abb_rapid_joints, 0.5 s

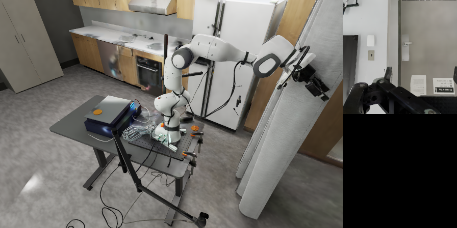R joints -41 -2 34 -101 -14 157 18, 82 739 622, 20 82 -53, -97 24 -1, 87. Camera 932 363 1027, -73 -29 -61, -37 93 0
MoveAbsJ [-40.8,-2.0,34.1,-100.7,-13.8,157.1,17.5], vmax, fine, tool0;
g_MoveTo 86.9;

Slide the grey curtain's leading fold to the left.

MoveAbsJ [-39.8,-1.3,35.0,-99.8,-16.0,156.7,20.2], vmax, fine, tool0;
g_MoveTo 87.3;
